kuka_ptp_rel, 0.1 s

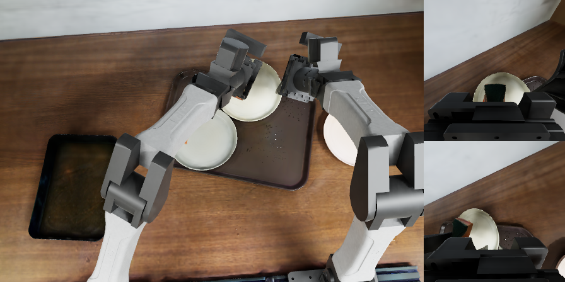R joints 1 114 79 -19 -10 21, 473 -198 71, 59 18 -78, -18 -92 -35, 27. L joints -33 136 110 -15 0 2, 512 -85 75, 63 -42 -66, -57 -82 -3, 39. Camera 37 10 884, 36 -1 -93, -8 -100 -2

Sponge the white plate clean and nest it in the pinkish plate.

R: PTP_REL {A1 -0.02, A2 -0.12, A3 -0.16, A4 0.17, A5 0.00, A6 -0.01}
R: GRIP(27.7)
L: GRIP(0.0)
